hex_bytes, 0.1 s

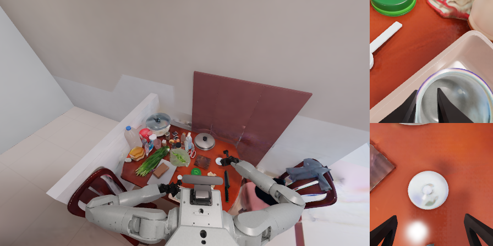R 389 1274 694, -19 82 54, 95 1 33, 80. L -56 1305 429, 61 76 25, 46 -8 -88, 23. Camera 1383, 0 72 69, 100 1 0

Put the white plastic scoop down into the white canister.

80080080080080080018B8867DA7CF7D17AE856BB7
